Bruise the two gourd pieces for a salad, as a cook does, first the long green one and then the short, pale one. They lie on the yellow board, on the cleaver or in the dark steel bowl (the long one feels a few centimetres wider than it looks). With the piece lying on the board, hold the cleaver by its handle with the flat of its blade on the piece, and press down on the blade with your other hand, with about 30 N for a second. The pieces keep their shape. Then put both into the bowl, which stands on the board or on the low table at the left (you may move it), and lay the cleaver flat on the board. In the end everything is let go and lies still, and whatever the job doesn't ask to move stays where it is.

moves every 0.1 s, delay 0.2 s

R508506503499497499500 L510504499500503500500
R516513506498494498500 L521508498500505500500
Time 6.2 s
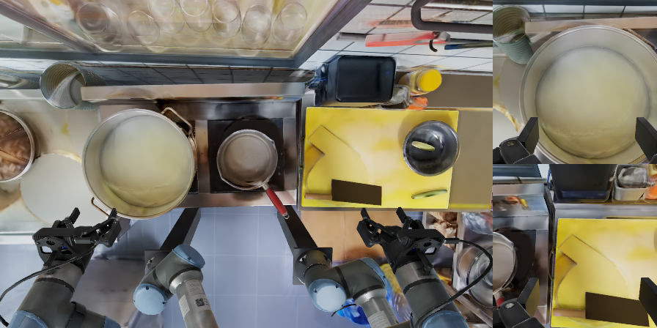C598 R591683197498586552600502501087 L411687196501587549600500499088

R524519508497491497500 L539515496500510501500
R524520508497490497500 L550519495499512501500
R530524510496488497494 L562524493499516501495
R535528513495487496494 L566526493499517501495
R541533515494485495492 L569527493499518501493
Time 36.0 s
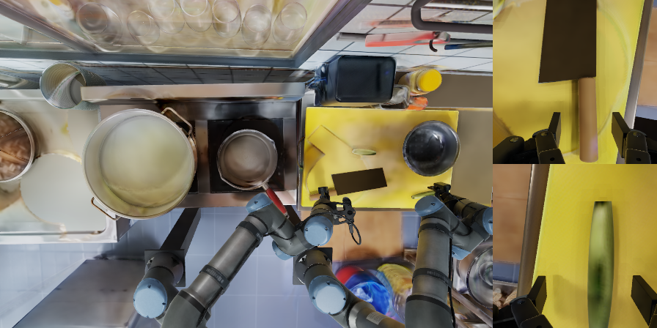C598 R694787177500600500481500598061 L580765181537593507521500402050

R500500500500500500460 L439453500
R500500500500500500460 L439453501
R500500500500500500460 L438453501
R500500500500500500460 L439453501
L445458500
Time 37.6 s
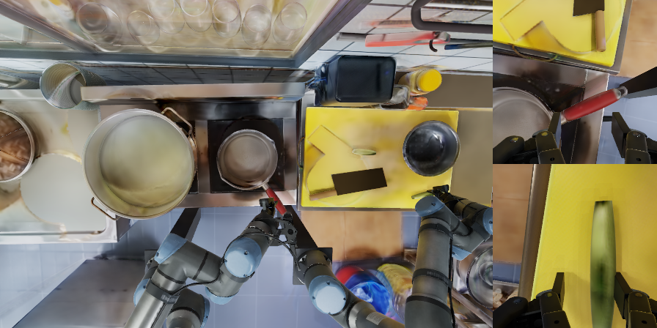C598 R694784177499600500481500598045 L531728181537593508521500402050

R493444533
R488450548
R484468565
R483481570
R482500574
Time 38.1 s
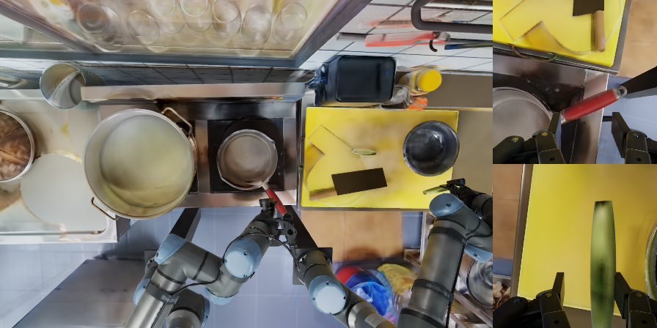C598 R690762193500600500481500598045 L531728181537593508521500402050

R482508573
R485524559
R488533546
R494539523
R497536511
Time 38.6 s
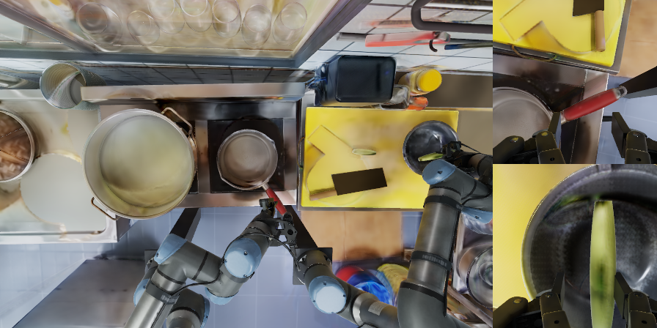C598 R683768222500600500481500598045 L531728181537593508521500402050

R500530501
R500525501
R500514500
R499507500
R500501500
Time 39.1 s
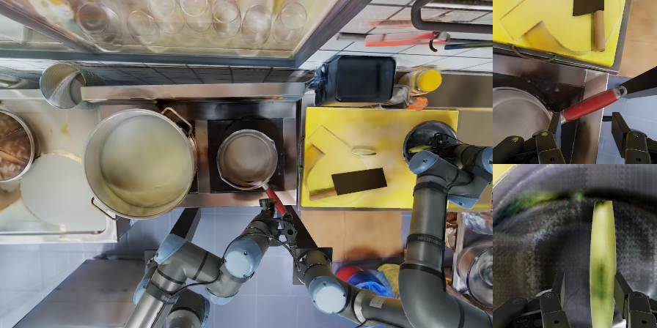C598 R683781224500600500481500598045 L531728181537593508521500402050

hold
hold
R500500500500500500514
R500500500500500500513
R500500500500500500513
R500500500500500500507
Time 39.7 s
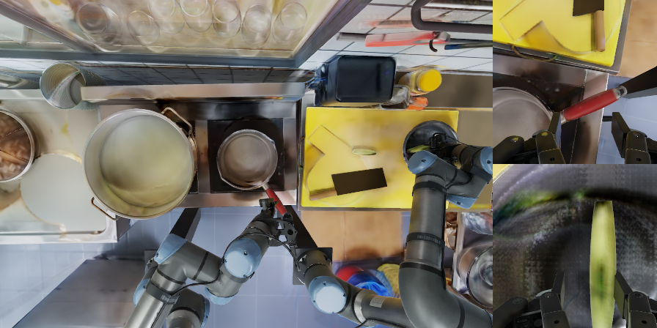C598 R683781224500600500481500598048 L531728181537593508521500402050

R500488500
R500477500
R492459501500501500500
R484451501500502500500
R458459500501506500500
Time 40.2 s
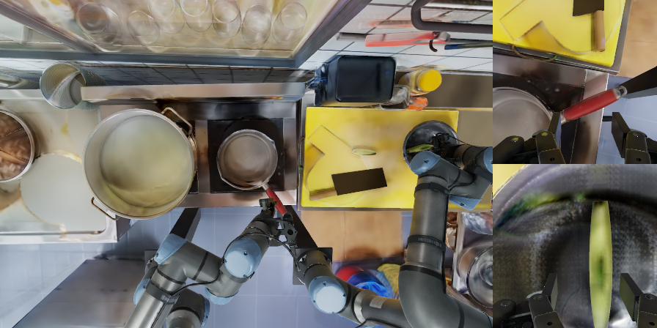C598 R682775224499600500481500598058 L531728181537593508521500402050

R439473499501509499500
R423487497500510499500
R424490498500509499500
R424494497500509500500
R425496498501510500500
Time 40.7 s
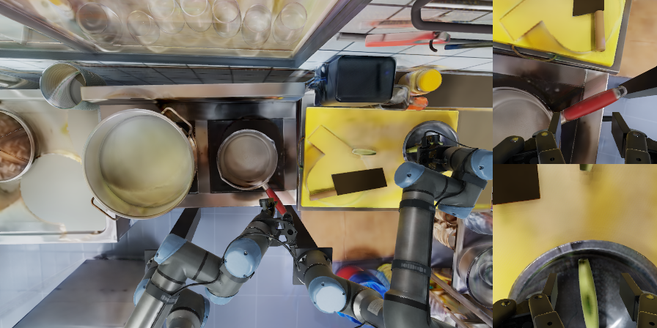C598 R659763224500600500492500600058 L531728181537593508521500402050

R433500498500509500500
R440504498500507500500
R461508499500504500500
R475511499501503500500
R491507500
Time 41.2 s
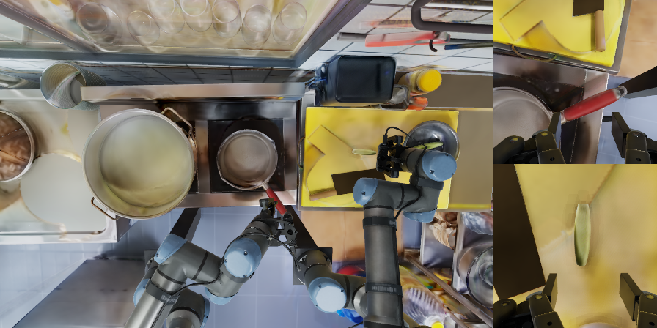C598 R626764222500600499506501600058 L531728181537593508521500402050

R495503500
hold
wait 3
R500509500
R500518500
R500532499
